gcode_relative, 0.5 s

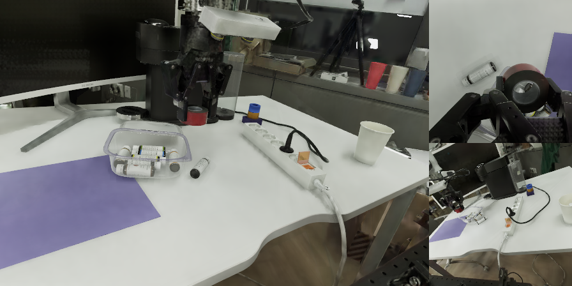R 481 54 168, -2 2 -100, -16 99 2, 51. Camera 54 282 335, 76 -50 -42, -50 -86 12

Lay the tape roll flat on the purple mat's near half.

G91 G1 X-0.9 Y67.1 Z-20.3 A-0.1 B0.0 C-8.2 S11.2
